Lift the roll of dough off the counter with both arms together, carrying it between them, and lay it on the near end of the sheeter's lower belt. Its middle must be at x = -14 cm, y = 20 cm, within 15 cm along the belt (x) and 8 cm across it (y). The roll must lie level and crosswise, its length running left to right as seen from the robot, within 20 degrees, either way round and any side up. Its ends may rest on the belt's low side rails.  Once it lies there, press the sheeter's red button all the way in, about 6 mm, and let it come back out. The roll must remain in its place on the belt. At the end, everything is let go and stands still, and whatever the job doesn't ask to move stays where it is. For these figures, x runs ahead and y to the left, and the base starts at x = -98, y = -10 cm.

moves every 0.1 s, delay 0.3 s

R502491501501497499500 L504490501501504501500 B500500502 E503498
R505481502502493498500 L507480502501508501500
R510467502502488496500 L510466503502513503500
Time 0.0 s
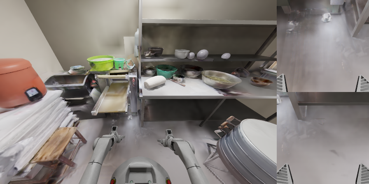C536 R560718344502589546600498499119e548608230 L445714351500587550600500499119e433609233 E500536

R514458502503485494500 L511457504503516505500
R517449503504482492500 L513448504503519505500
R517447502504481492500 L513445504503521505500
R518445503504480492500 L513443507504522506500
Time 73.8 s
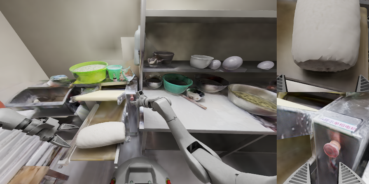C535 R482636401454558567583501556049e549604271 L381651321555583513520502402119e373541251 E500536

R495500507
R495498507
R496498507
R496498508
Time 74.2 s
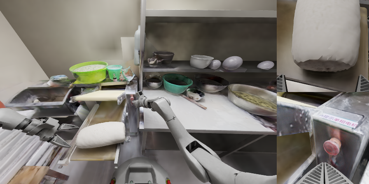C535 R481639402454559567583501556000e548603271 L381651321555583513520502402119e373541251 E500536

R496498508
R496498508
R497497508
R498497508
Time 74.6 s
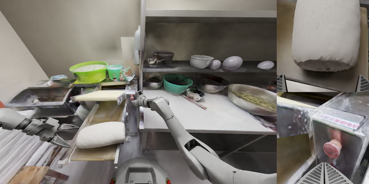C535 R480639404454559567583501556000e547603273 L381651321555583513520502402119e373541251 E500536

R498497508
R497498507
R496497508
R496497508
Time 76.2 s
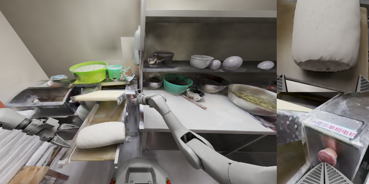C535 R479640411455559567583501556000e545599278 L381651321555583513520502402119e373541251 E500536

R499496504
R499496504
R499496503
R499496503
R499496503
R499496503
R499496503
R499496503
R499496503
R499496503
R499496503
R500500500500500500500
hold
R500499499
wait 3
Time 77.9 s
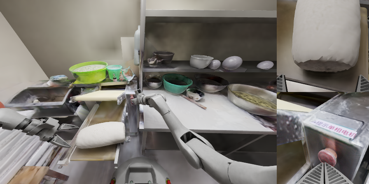C535 R479640411454559566583502556000e545599279 L381651321555583513520502402119e373541251 E500536

hold
hold
hold
R500500502
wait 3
R500499503
R500499503
R500499502
hold
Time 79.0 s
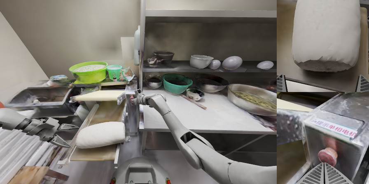C535 R479640411454559566583502556000e545599279 L381651321555583513520502402119e373541251 E500536

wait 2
R500499501
hold
R500499501
R500499500
R500499492
R500499484
R505499473499500500540
R510496466499500499540
R509499476499500499538
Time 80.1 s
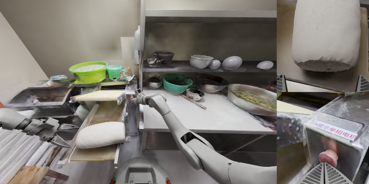C535 R478639410454558567583502556000e546600277 L381651321555583513520502402119e373541251 E500536

R504504489499500500516
R502505497499500500507
R501504498
R501503498
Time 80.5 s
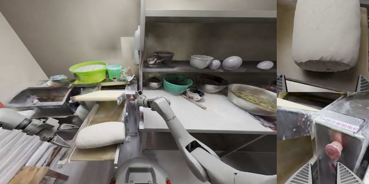C535 R480637401454558567583501556045e548603271 L381651321555583513520502402119e373541251 E500536

R500502498
R500502499
hold
hold
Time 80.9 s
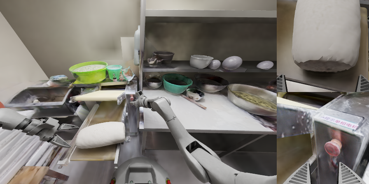C535 R481637401454559567583501556049e548603271 L381651321555583513520502402119e373541251 E500536

hold
hold
hold
hold
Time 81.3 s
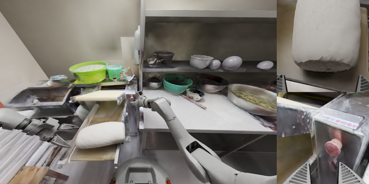C535 R481637401454559566583501556049e548603271 L381651321555583513520502402119e373541251 E500536

hold
hold
hold
hold
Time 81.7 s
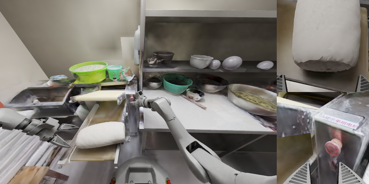C535 R481637401454559566583502556049e548603271 L381651321555583513520502402119e373541251 E500536

hold
hold
hold
hold
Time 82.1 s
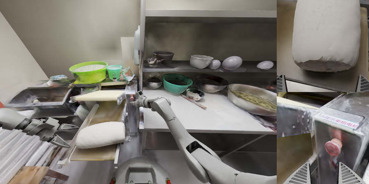C535 R481637401454559566583502556049e548603271 L381651321555583513520502402119e373541251 E500536

done
